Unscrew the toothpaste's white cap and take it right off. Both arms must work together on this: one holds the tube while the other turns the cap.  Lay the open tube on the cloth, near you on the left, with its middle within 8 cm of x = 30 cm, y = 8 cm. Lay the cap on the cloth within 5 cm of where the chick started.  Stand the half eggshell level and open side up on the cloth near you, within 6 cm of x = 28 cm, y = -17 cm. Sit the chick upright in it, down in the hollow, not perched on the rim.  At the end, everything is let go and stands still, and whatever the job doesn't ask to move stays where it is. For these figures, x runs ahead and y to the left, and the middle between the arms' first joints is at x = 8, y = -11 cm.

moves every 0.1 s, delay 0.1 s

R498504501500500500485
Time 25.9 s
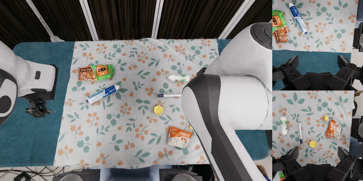C569 R553639295500600500501500400085e554556176 L428639294500600502502502400085e429556174

R497508501500500500485
R491521503500500500488
R486534505
R478552506
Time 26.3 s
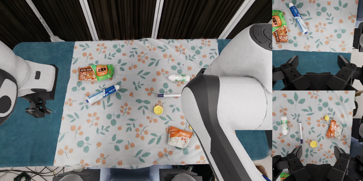C569 R553640295500600501501501400070e554556176 L428639294500600502502502400085e429556174

R472565507
R468574508
R466578508
R466579509
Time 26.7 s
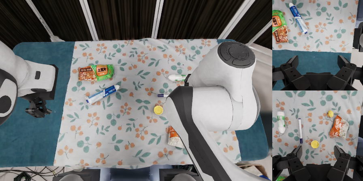C569 R547656298501600502502502400070e554553184 L428639294500600502502502400085e429556174

R466579509497501500500
R467578509497502500500
R467577509497502500500
R470570508497502501500
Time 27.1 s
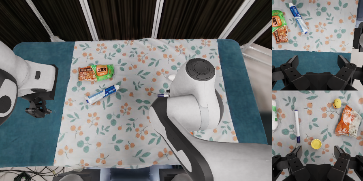C569 R538676301502600502502502400070e552549202 L428639294500600502502502400085e429556174

R473563507497501501500
R479548506
R484535507
R489521506
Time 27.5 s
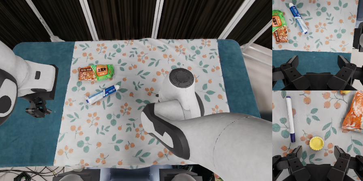C569 R532693302501600500501500400070e550549220 L428639294500600502502502400085e429556174

R493512505
R495507503
R496505502
R496505501
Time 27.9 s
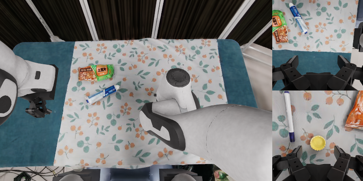C569 R530695303500600500501500400070e549549226 L428639294500600502502502400085e429556174

R496505501
R496505501
R497504501
R498503501
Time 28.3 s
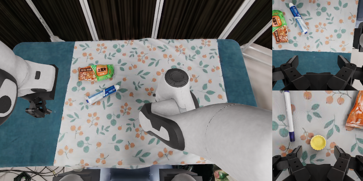C569 R530696303501600500501500400070e549549227 L428639294500600502502502400085e429556174

hold
hold
hold
hold
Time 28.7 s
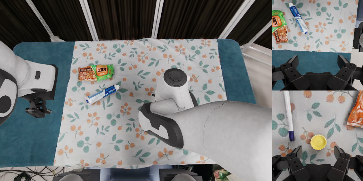C569 R529697303501600499501499400070e549550229 L428639294500600502502502400085e429556174

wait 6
R501503499
R500506499
R500516498
R499523498
R499524497
R500525496
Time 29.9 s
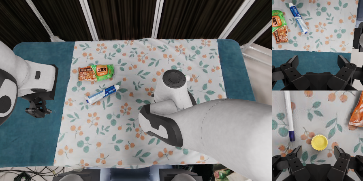C569 R529699304501600500501500400070e549550231 L428639294500600502502502400085e429556174

R501523497
R502520499
R503517500
R503515500
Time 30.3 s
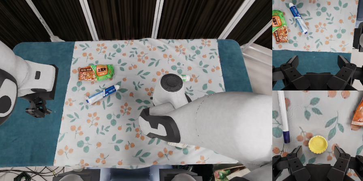C569 R528705303501600500501500400070e548552237 L428639294500600502502502400085e429556174

R503514501
R503513502
R502512502
R502511502
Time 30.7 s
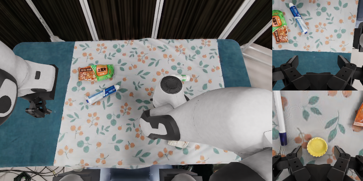C569 R528708302501600500501500400070e548553240 L428639294500600502502502400085e429556174

R502508502
R501506503
R501504503
R501504503
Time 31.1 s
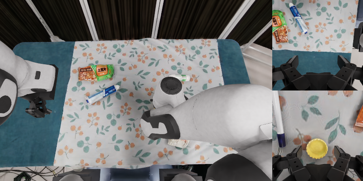C569 R529710302501600499501499400070e548554242 L428639294500600502502502400085e429556174

R501503502
R501503502
R500503501
hold
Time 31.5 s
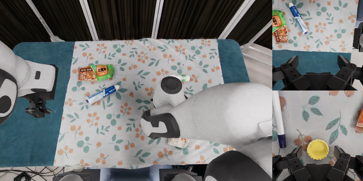C569 R529710303501600499500499400070e548554243 L428639294500600502502502400085e429556174

hold
hold
hold
hold
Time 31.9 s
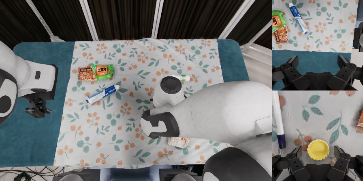C569 R529711303501600499501499400070e548555244 L428639294500600502502502400085e429556174

R501499500501500500460
R501499500500500500460
R501499499500500500460
R501499499500500500460
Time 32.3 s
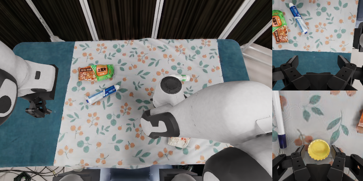C569 R529711303501600500501500400048e548555244 L428639294500600502502502400085e429556174

R501499499500500500460
R501499498500500500460
R501499498500500500460
R501499498500500500460
